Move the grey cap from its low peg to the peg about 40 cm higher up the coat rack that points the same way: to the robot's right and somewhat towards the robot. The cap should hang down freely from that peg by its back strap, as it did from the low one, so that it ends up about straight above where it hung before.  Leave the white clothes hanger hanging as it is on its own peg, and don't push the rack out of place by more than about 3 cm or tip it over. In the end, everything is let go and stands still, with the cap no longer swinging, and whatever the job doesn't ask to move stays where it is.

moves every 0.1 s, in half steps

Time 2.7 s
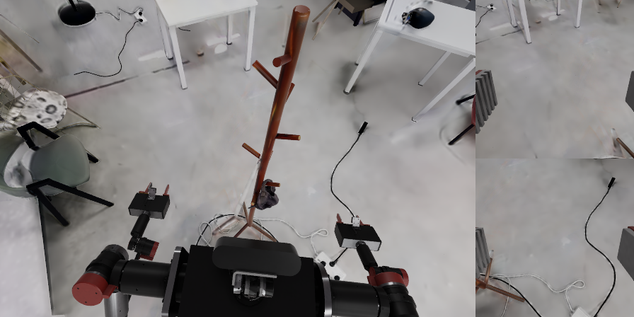C560 R625764331511559580599496490070e625748207 L421769367508540591599502490070e408753229

R490504503500494500500
R476508506502486502500
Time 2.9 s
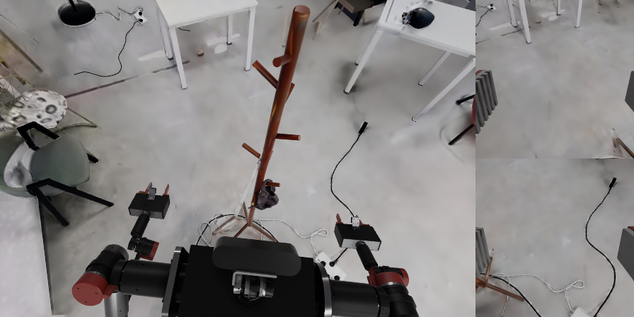C560 R624764332508559580600495493070e627748207 L421769367508540591600502490070e408753229

R463514509502476502500
R455520512502470502500
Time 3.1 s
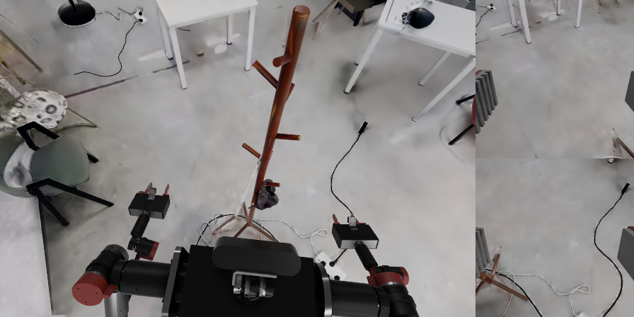C560 R621766332503558581600495500070e630746206 L421769367508540591600502490070e408753229

R445524515504464502500
R437526516504458502500
